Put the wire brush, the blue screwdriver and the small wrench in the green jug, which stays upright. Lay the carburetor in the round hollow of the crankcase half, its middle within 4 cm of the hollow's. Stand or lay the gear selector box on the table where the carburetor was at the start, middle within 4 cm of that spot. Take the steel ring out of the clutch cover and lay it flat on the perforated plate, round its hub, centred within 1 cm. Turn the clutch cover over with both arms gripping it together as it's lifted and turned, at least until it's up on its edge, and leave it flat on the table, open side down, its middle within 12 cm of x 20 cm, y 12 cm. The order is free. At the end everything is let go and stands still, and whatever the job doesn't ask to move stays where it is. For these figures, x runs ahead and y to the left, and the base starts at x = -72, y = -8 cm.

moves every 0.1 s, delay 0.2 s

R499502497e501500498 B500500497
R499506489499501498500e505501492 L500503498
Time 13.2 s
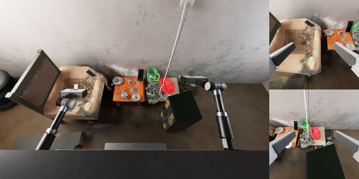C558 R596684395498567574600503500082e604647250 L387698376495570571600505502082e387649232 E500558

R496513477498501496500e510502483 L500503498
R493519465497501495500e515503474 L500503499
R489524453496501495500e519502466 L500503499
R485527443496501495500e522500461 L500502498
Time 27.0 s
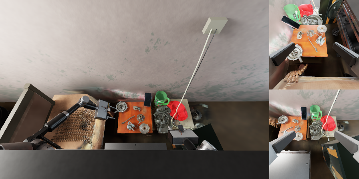C559 R569716299500577563600499502082e638643196 L454751335571571502502500400082e383649262 E500558

B519506499
B519506499
B519507498
B519507498
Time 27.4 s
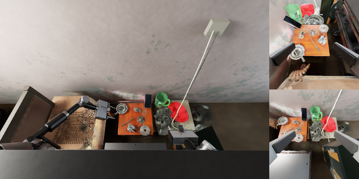C559 R570707302499577563600499502082e640633200 L454742338571571502503500400082e383640264 E500558

B519507499
B519507499
B519507499
B518507499
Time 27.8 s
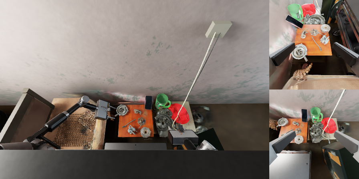C559 R569710301500577563600499501082e638636198 L454745338571571501502500400082e382643265 E500558

B514505499
B509504499
B505502500
hold
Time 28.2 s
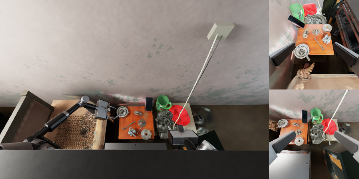C559 R568712299501577563600499500082e636639195 L453747338571571500501500400082e381645265 E500558

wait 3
R501503501e500500501
R504512501497499499500e499502505
R509525501494498496500e498505509
R514535503493498494500e496507514
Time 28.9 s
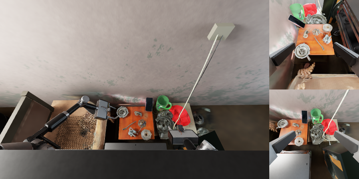C558 R568711303501579562600498501082e635636201 L453744341571571501501500400082e380642268 E500558

R517543503490497493500e495509519
R521550503488496492500e493510523
R525554504487496491500e492510526
R529555503485496491500e492510529
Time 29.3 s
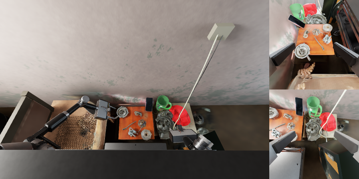C558 R576729304507586550599488507082e634639208 L453744341571571501501500400082e380642268 E500558

R531554503484496492500e491510532
R533553503483496493500e491509534
R534549502483497494500e491507536
R535544502483497496500e491506537
